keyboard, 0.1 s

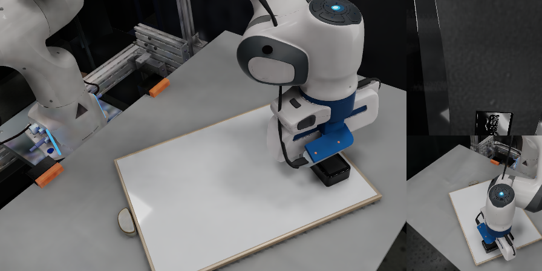R 138 618 563, -1 100 1, -91 0 -41, 48. Camera 664, -8 70 71, 99 12 0

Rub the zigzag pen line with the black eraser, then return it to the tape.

> d1 f1 x12
